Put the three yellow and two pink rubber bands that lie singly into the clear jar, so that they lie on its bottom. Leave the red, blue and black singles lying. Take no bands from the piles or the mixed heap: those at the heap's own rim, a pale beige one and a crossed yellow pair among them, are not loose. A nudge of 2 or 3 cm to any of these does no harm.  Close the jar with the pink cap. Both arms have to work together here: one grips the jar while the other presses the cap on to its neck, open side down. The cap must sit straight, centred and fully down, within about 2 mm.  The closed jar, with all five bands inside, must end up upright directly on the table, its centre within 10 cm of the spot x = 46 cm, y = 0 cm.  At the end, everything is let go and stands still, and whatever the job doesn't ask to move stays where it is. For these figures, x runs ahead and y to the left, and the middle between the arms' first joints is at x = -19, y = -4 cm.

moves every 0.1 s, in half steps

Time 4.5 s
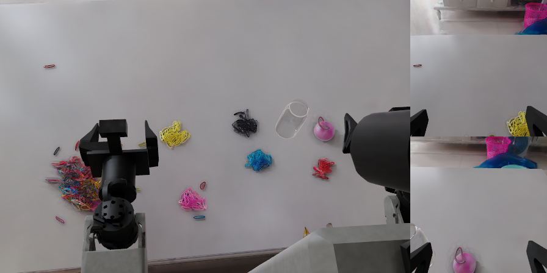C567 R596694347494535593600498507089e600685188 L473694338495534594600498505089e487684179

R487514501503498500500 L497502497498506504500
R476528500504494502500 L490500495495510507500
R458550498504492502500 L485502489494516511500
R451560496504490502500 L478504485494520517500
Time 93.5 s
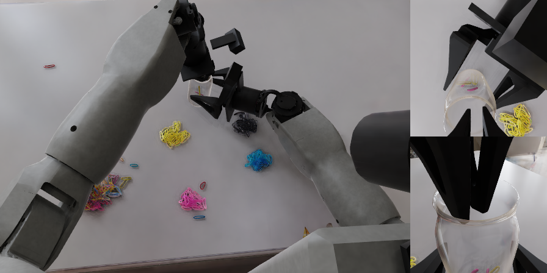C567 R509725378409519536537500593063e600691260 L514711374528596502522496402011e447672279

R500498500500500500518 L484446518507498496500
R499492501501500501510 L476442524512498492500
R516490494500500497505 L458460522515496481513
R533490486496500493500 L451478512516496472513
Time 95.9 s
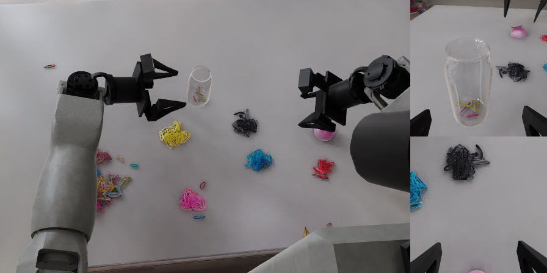C567 R571719359452587509518500598070e654671262 L502719372595525520521498402085e457686255

R560484489495494477500 L493500519508496485500
R555494496498494477500 L492506521506496495500
R544502495497494479500 L492502524506494500500
R536504495497496481500 L490498525506494500500
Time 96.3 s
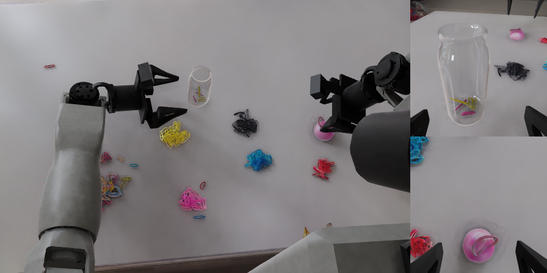C567 R582720357466594504514500599068e661664265 L503724371596520520521497402087e460687256

R520498501499498490500 L490490522506496500500
R511504503499498493500 L490486522504496502500
R507512499498496491500e491506505 L488482522504496502500
R504508499497498494500e490508501 L486482523504496502500
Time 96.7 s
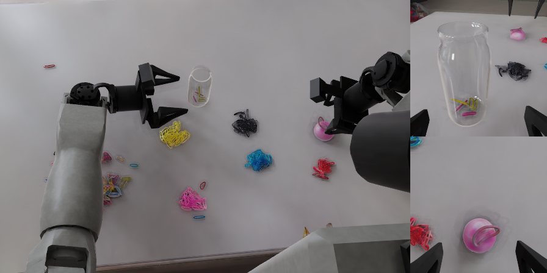C567 R585722357473596503511500599068e661663266 L503725372596519520521497402087e460687256

R503508503 L486482523506496503500
R497508500 L488482522506496503500
R503512500 L491486514
R503512500 L494492508
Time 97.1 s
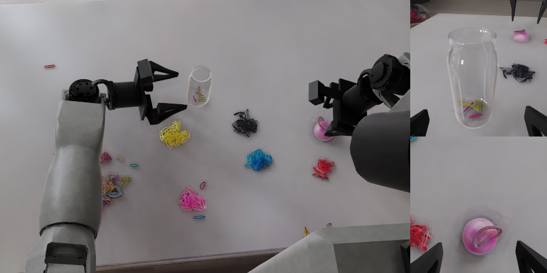C567 R585724356473596502512501599068e661664266 L503723374596519521522498402087e460686257

R501514501 L496496504
R500508500 L497498503
hold
R500496503
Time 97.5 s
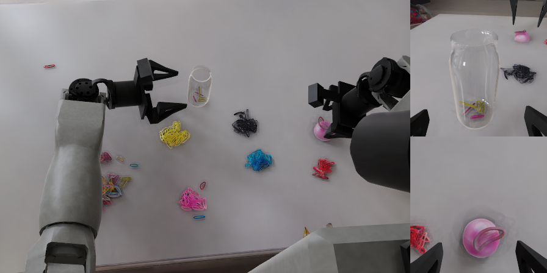C567 R585726356473596502512501599068e660665265 L502723374596519522522499403087e460686257

R498496504
R498496504e494506497
R500496503
hold
hold
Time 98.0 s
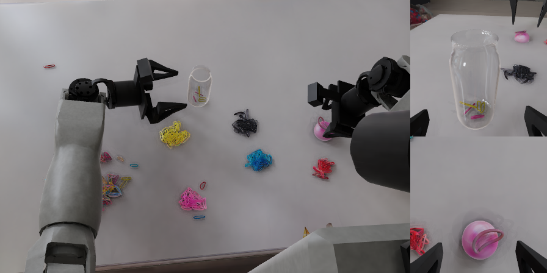C567 R585726356473596502512501599068e660665265 L502723374596519522522499403087e460686257

hold
hold
hold
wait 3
R506514500 L517506506
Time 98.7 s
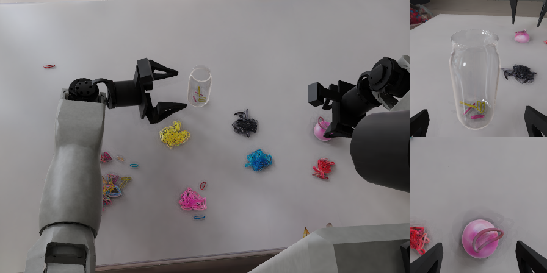C567 R585726356473596502512501599068e660666265 L502723374596519522522499403087e461686258

R513530499 L532512511
R513542499500500500495 L546510515501500499492
R509544498500500500495 L560512513500500497492
R500540497500500500495 L558512510500500497492
